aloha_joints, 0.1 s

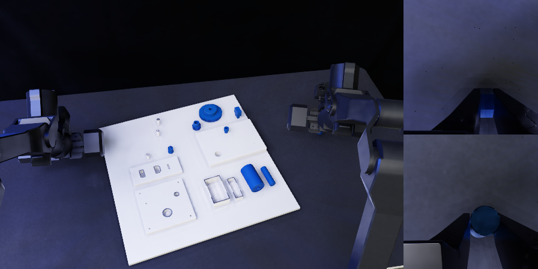R joints -17 116 73 -12 0 0, 473 -393 33, 55 -17 -82, -29 -96 0, 13. L joints -2 117 73 -11 0 0, 493 233 27, 57 -3 -82, -4 -100 0, 6. Camera -109 -10 734, 65 -8 -76, -14 -99 -1
[-0.038, 2.037, 1.269, -0.192, 0.006, 0.004, 0.08, -0.294, 2.025, 1.274, -0.205, 0.005, -0.004, 0.15]

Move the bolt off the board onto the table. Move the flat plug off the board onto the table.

[-0.038, 2.037, 1.269, -0.192, 0.006, 0.004, 0.02, -0.294, 2.027, 1.271, -0.206, 0.003, -0.006, 0.10]
